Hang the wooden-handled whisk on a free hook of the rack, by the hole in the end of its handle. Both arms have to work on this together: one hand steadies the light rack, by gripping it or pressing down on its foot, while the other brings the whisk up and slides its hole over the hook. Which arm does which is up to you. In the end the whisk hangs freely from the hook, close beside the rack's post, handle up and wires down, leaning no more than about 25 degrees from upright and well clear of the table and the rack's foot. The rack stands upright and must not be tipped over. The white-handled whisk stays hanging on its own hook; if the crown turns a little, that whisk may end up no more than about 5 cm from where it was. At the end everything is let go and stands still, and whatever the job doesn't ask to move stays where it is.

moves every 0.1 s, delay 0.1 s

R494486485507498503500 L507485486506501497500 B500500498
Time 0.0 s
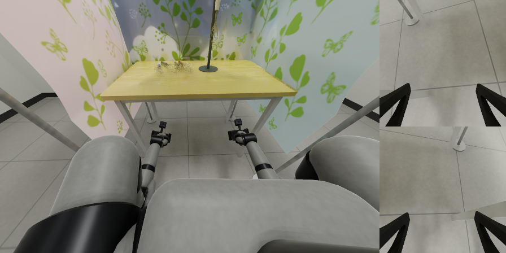C546 R588656383513566574598479501089e577605263 L447661382487568572597523495089e455605265

R488476469512495506500 L511470472511503494500
R486476458514494507500 L513468461513503493500
R486483454513494507500 L510474458511503494500
R483481455513494508500 L516472459511504493500
R483476458514494508500 L515467463513504493500e509503447
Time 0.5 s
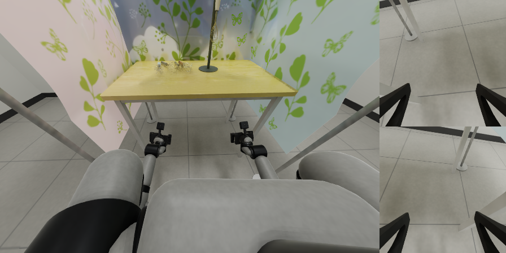C546 R582641369502546589599488503089e578609242 L453644369497552585599514495089e454610244

R483475459514493507500 L515468463513503493500e511500448
R483476458513493507500 L516471461512503492500
R482477458513493508500 L517469462512504492500
R483475459514494508500 L516467463513504493500
R489489474507496505500 L511483476507502495500
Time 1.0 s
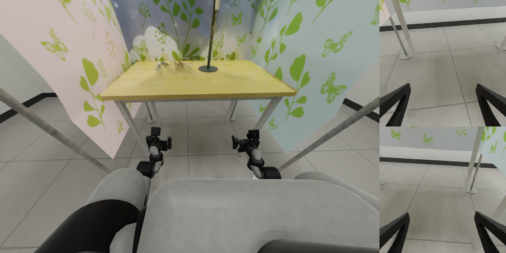C546 R574623350488517598599498512089e575607218 L460625352507529595600503492089e458609221

R496502490e503496491 L505499490e492494490
R499503499e506498500 L500502499
R500503500
R501502500
hold
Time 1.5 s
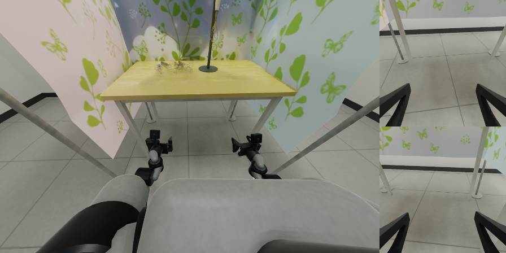C546 R572621346484513598599500516089e574605211 L462622348510525596600500490089e457606215

R500494500e501493500 L499494500e497492500
R500487500e501486500 L499487500e498486500
R500482500e500480500 L499481500e499480500
R500479500e500478500 L499478500e500478500
R500479500e500478500 L499477500e500478500
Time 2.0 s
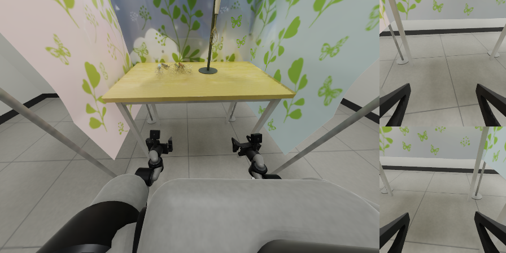C546 R572621346484513598599500516089e574605211 L462623348510525596599499490089e457607215

R500479500e500478500 L499478500e500478500
R500479500e500478500 L499478500e500478500
R500479500e500478500 L500477500e500478500
R500479500e500478500 L500477500e500478500
R500479500e500478500 L500477500e500478500
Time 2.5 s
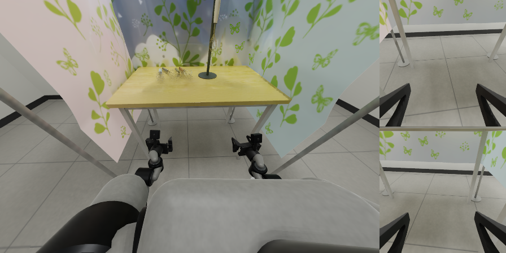C546 R572621346484513598599500516089e574605211 L462622348510525596599499490089e457607215

R500479500e500478500 L499478500e500478500
R500479500e500478500 L499478500e500478500
R500479500e500478500 L500477500e500478500
R500478500e500478500 L500477500e500477500
R500478500e500477500 L499477500e500477500
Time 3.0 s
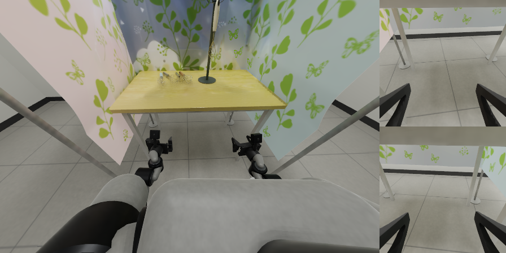C546 R572621346484513598599500516089e574605212 L462622348510525596600499490089e457607215

R500478500e500478500 L499477500e500477500
R500479500e500478500 L500477500e500478500
R500478500e500478500 L500478500e500478500
R500478500e500478500 L500478500e500478500
R500478500e500478500 L500477500e500478500
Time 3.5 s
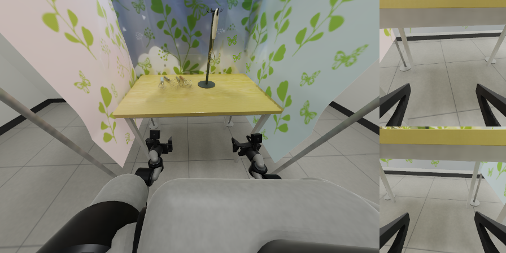C546 R572622346484513598599500516089e574605212 L462622348510525596600499490089e457607215

R500478500e500478500 L500477500e500478500
R500478500e500478500 L500478500e500478500
R500478500e500478500 L500478500e500478500
R500478500e500478500 L500477500e500478500
R500478500e500477500 L500477500e500477500
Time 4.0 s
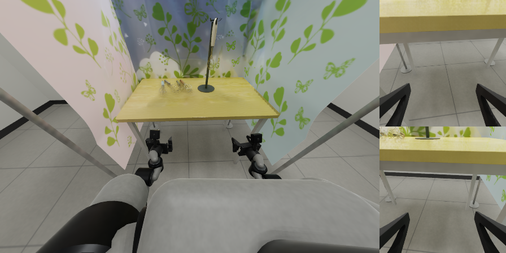C546 R572622346484513598599500516089e574605212 L462622348510525596600499490089e457607215

R500478500e500477500 L500478500e500477500
R500478500e500478500 L500477500e500478500
R499477500e500478500 L500478500e500478500
R499477500e500478500 L500478500e500478500
R499477500e500478500 L500478500e500478500
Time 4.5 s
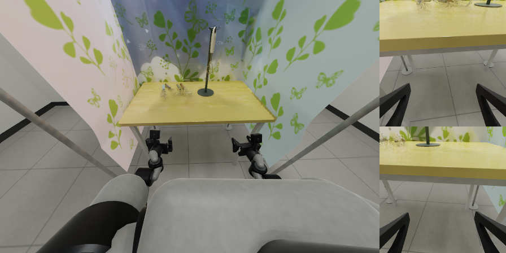C546 R572622346484514598599500516089e574605212 L462622348510525596600499490089e457607215

R500477500e500478500 L500477500e500478500
R500477500e500478500 L500477500e500478500
R499477500e500478500 L500477500e500478500
R499477500e500478500 L500478500e500478500
R499477500e500477500 L500478500e500477500
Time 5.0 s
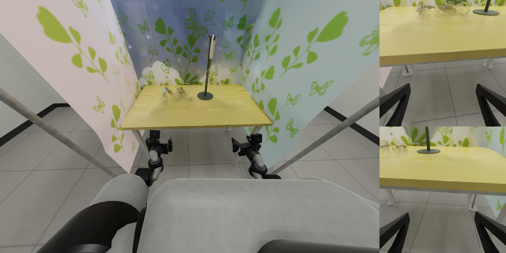C546 R572622346484514598599500516089e574605212 L462622348510525596600499490089e457607215

R500477500e500477500 L500478500e500477500
R500477500e500478500 L500477500e500478500
R500477500e500478500 L499478500e500478500
R500477500e500478500 L500478500e500478500
R499477500e500478500 L500478500e500478500
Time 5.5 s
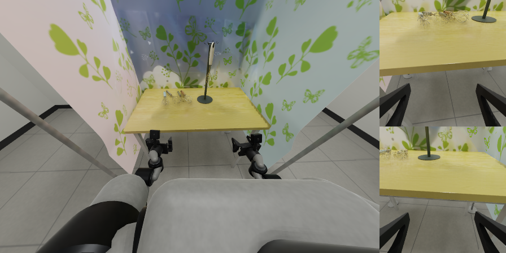C546 R572622346484514598599500516089e574605212 L462622348510525596600499490089e457607215

R499477500e500478500 L500478500e500478500
R500477500e500478500 L500478500e500478500
R500477500e500478500 L500477500e500478500
R499478500e500478500 L500477500e500478500
R500478500e500477500 L500478500e500478500
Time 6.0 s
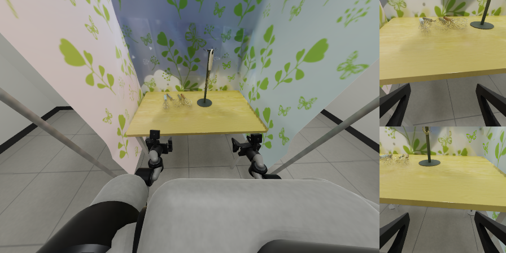C546 R572622346484514598599500516089e574605212 L462622348510525596600499490089e457607215

R500477500e500477500 L500478500e500477500
R500477500e500477500 L500478500e500478500
R500483500e500484500 L500484500e500484500
R499490500e500491500 L500491500e500491500
R499496500e500496500 L500497500e500496500
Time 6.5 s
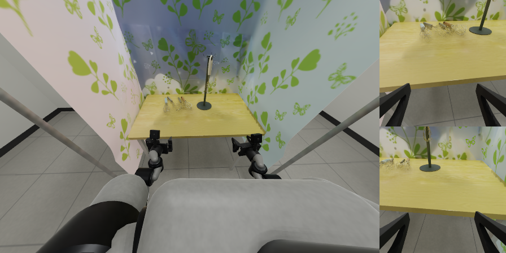C546 R572622346484514598599501516089e574606212 L462622348510525596600499490089e457607215

Re500497500 Le500497500
Re500498499 Le500498500
R500498499e500498499 Le500498500
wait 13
B505500500
B510500500
B515499500
R500498501 B518499501
R501498501 B519499501
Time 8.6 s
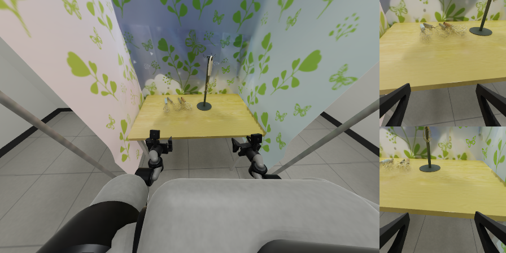C546 R572622346484514598599501516089e574605211 L462622348510525596600500490089e457607215

B519499501
B519499501
B519499501
B519499500
B519499500
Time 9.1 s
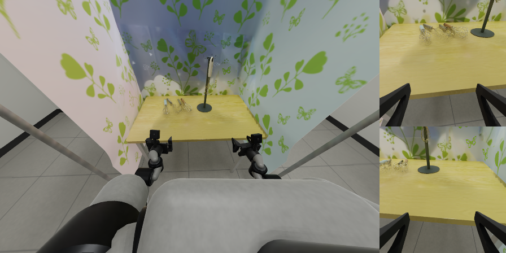C546 R572622346484514598599500516089e574605211 L462622348510525596600500490089e457607215

B519499501
B519498501
B519498501
B519498501
B519499501
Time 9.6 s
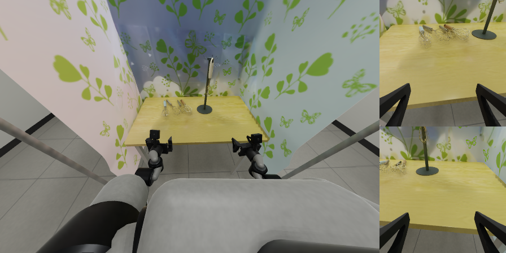C546 R572622346484514598599501516089e574605211 L462622348510525596600500490089e457607215

B519499501
B519499501
B518499501
B518499501
B518499501
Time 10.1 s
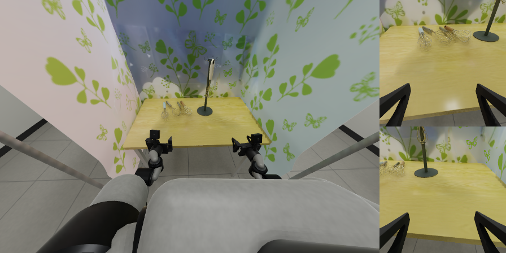C546 R572622346484514598599500516089e574605212 L462622348510525596600500490089e457607215

B519498501
B519498501
B519498501
B519499501
B519499501
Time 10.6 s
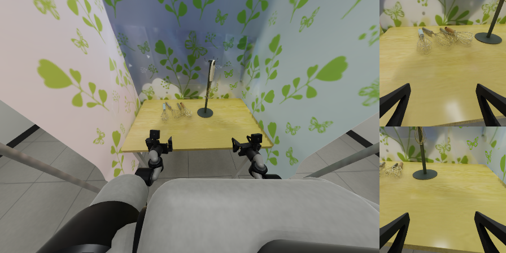C546 R572622346484514598599500516089e574605212 L462622348510525596600500490089e457607215

B519499501
B519499501
B519499501
B519499501
B519499501
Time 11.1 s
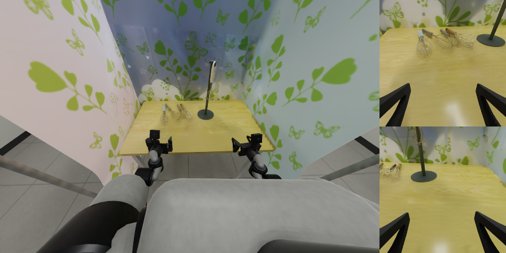C546 R572622346484514598599500516089e574605212 L462622348510525596600500490089e457607215

B519498501
B519498501
B519498501
B519499501
B519499501
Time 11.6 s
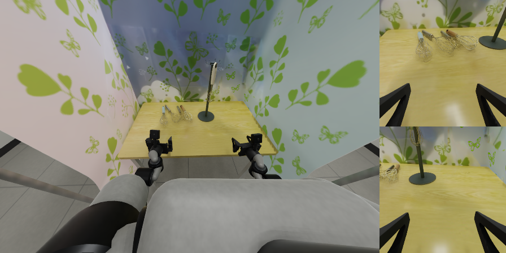C546 R572622346484514598599500516089e574605212 L462622348510525596600500490089e457607215

B519499501
B519499501
B518499502
B518499501
B518499501
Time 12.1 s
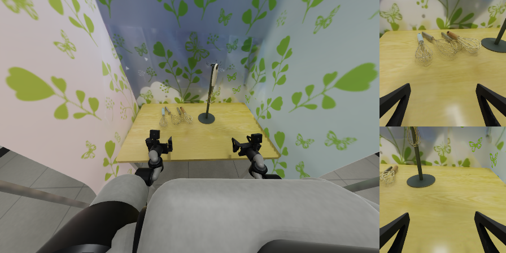C546 R572622346484514598599500516089e574605212 L462622348510525596600500490089e457607215

B519499501
B519499501
B519498501
B519498501
B519498501
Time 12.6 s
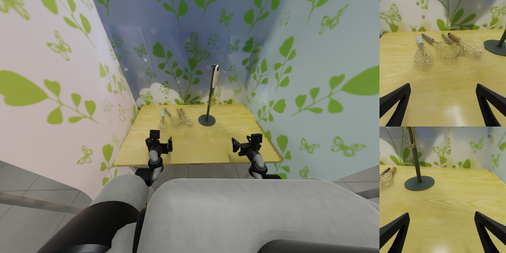C546 R572622346484514598599500516089e574605212 L462622348510525596600500490089e457607215

B519499501
B519499501
B519499502
B519499502
B519499501
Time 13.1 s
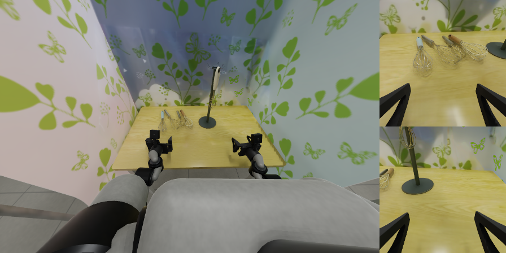C546 R572622346484514598599500516089e574605212 L462622348510525596600500490089e457607215

B519499501
B519499501
B519499501
B519499501
B519499501
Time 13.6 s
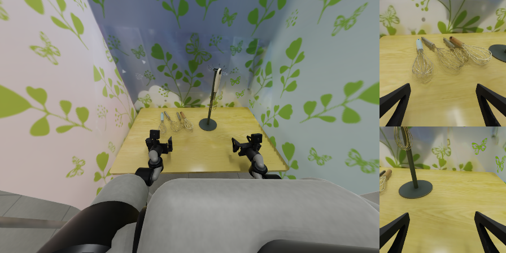C546 R572622346484514598599500516089e574605212 L462622348510525596600500490089e457607215

B519499501
B519499501
B518499501
B518499501
B518499501
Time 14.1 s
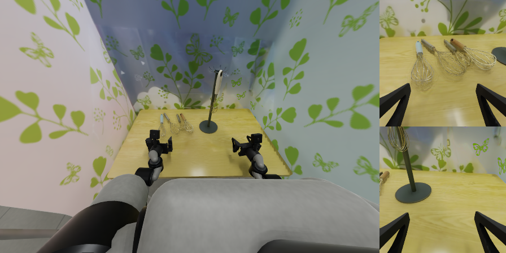C546 R572622346484514598599500516089e574605212 L462622348510525596600500490089e457607215

B519499501
B519499501
B519499502
B519499501
B519499501
